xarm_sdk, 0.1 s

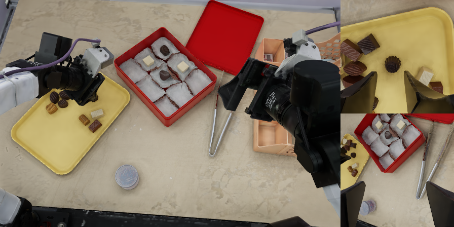R 282 -177 263, 76 34 -56, 8 -90 -43, 87. L 365 210 49, 41 -33 -85, -69 -73 -5, 41. Camera -3 -43 808, 38 2 -92, 7 -100 1
right.set_servo_cartesian([281.9, -176.9, 262.8, -142.1, -45.3, -23.8])
right.set_gripper_position(850)
left.set_servo_cartesian([365.3, 209.6, 49.1, -176.6, -31.8, -45.1])
left.set_gripper_position(400)

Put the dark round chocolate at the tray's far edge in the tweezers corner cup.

right.set_servo_cartesian([282.0, -177.0, 263.0, -142.1, -45.3, -23.8])
left.set_servo_cartesian([365.3, 207.8, 45.1, -177.7, -32.5, -45.5])
left.set_gripper_position(399)
